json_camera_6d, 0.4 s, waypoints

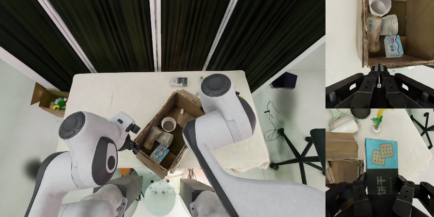R 236 40 652, 33 30 89, 79 43 -44, 46. L -120 154 629, 26 36 90, 77 48 -42, 1. Camera 864, -1 -36 -93
{"right": {"position": [0.236, 0.040, 0.652], "rotation": [0.517, -0.851, 0.090, 0.787, 0.432, -0.439], "gripper": 0.046}, "left": {"position": [-0.120, 0.154, 0.629], "rotation": [0.583, -0.798, 0.152, 0.770, 0.484, -0.416], "gripper": 0.001}}

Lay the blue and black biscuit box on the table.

{"right": {"position": [0.361, 0.083, 0.689], "rotation": [0.521, -0.850, 0.083, 0.798, 0.449, -0.403], "gripper": 0.030}, "left": {"position": [-0.225, 0.111, 0.666], "rotation": [0.226, -0.952, 0.205, 0.882, 0.111, -0.457], "gripper": 0.000}}
